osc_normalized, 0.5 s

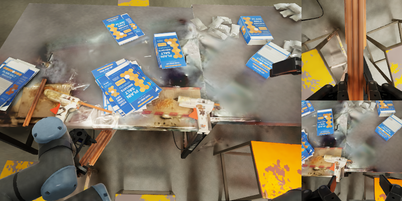R 371 -362 405, 45 0 -89, 0 -100 -1, 87. L 184 291 34, -20 8 -98, -39 -92 0, 32. Camera 77 10 770, 50 -2 -86, -1 -100 1

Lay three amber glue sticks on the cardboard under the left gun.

[0.000, 0.000, 0.000, 0.000, 0.000, 0.000, -0.99, 0.448, -0.477, 0.237, -0.084, -0.132, -0.349, 1.00]
